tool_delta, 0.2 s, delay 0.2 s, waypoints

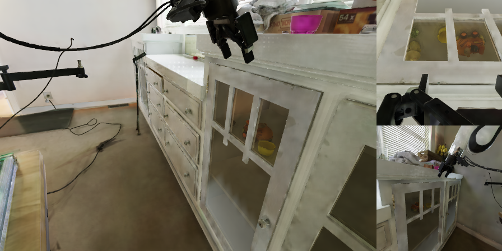R 128 55 493, 46 87 19, -38 0 93, 88. Camera -4, 1 44 90, 100 -1 0

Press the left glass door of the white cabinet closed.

R498501500500500499499
